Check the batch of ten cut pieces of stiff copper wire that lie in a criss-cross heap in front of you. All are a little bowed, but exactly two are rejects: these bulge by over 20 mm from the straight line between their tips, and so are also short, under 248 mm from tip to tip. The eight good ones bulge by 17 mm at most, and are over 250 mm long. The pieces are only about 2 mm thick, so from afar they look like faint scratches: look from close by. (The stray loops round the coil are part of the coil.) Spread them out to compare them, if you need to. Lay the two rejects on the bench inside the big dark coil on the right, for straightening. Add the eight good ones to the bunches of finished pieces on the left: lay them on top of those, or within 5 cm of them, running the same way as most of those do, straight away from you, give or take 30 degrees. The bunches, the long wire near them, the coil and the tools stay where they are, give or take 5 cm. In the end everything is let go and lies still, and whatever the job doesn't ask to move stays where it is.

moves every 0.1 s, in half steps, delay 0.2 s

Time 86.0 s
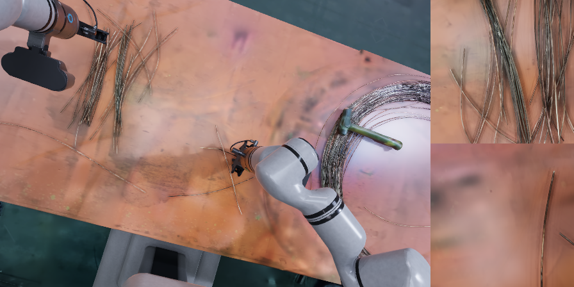C581 R542676244500600500458500409013e573585202 L457652314513596526405504532013e422557247

hold
hold
hold
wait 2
R500480500 L521502479498496499500
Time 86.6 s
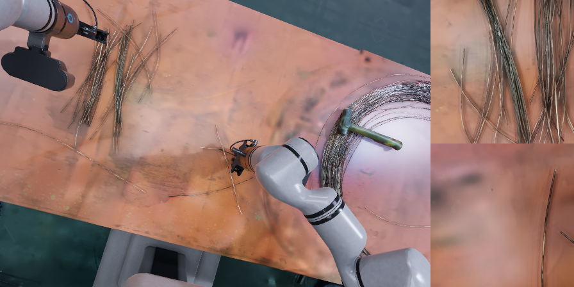C581 R542676244500600500458500409013e574584202 L457652314513596526405504532013e422556247

R500458500 L542504460494490500500
R516426499 L570508435492486500500
R532402495 L590510418491482498500
R578428489 L600510409489484499500
R614464482 L597510412490484501500
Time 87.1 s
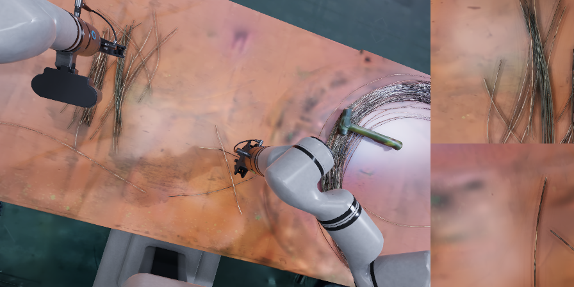C581 R543665244499600500458500409013e578581202 L468653303511597523402507520013e424555248

R636484471 L602512408489484499500
R630488473 L601512407489484499500e567528507
R629490471e559494438 L601512405487482500500e576532502
R628490474e551494441 L602514402487482500500
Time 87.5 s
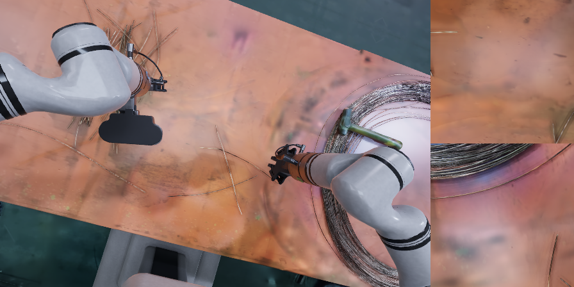C581 R564656241499600501459500409013e592576196 L488655284509598516400509503013e434556250

R629494469 L604514402489484499500
R627492470 L604514403489484499500
R613490474 L604514402487482500500
R602492477 L603514400487482500500
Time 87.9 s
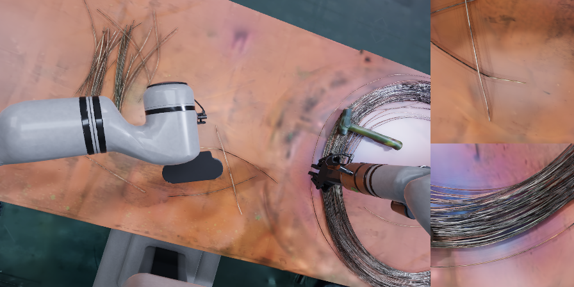C581 R590654236499600501459500409013e603573185 L508658265508599509401509486013e451561250

R573494484 L592526409489488499500
R553496488 L579536422493492498500
R524498495 L554534444
R509500495 L536528462
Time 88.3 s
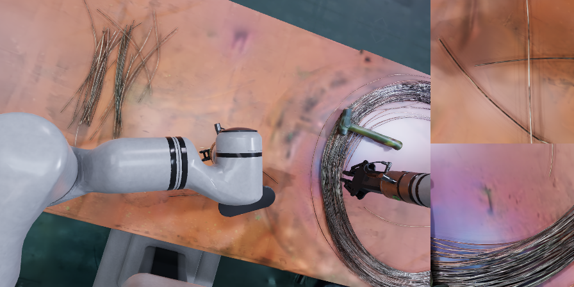C581 R608653232500600500459500409013e608569180 L528662248507600503404508472013e469565244

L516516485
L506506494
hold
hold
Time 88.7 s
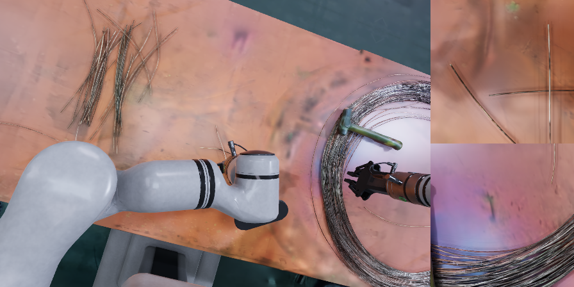C581 R610652232500600500458500409013e608568179 L534666241508600502404508472013e476568239

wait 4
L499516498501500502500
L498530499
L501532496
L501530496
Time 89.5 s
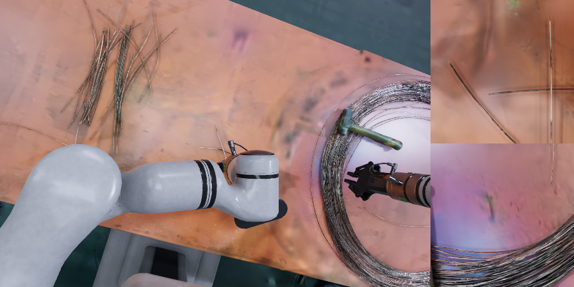C581 R610652232500600500458500409013e608568179 L534668242508600503404508472013e477569238

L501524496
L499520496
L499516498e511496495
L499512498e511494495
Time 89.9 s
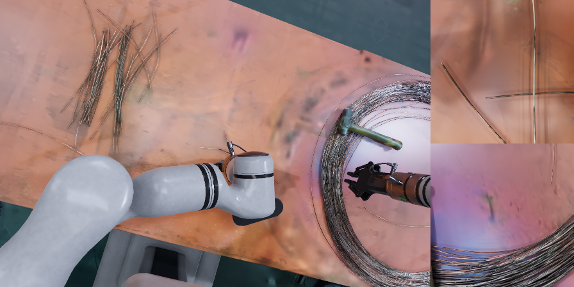C581 R610652232500600500458500409013e608568179 L534673242507600503404508472013e478572236

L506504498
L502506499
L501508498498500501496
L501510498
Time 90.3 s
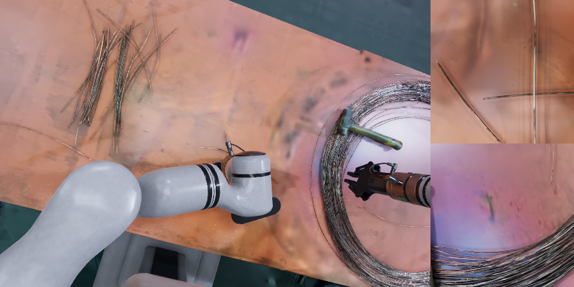C581 R610652232500600500458500409013e608568179 L534676242507600503404508472013e480572235

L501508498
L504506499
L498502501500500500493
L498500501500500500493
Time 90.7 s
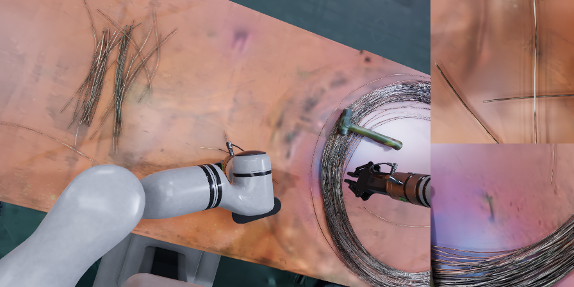C581 R610652232500600500458500409013e608568179 L534676241507600502404507472008e480572234

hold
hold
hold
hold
